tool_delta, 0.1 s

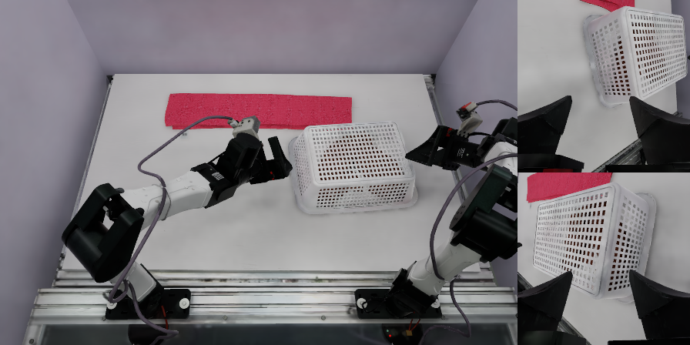R 425 817 521, -56 52 65, 80 56 23, 83. L 33 819 485, 48 57 66, 83 -53 -15, 83. Camera 953, 0 87 50, 100 0 0

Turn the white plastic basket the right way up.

R505501502517498492500 L503539526485499506500
